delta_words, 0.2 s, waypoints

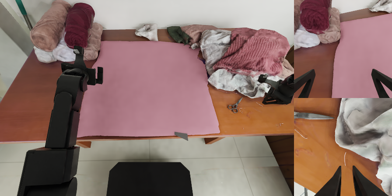R 559 530 296, -5 100 3, 67 1 74, 19. L -252 424 392, -10 51 86, 98 18 0, 99. Base. Camera 567, 0 86 51, 100 -1 0

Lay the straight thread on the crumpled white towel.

R down 2 near 1 tipaway 0 open 1 L right 0 tipaway 0 close 1 B500500500
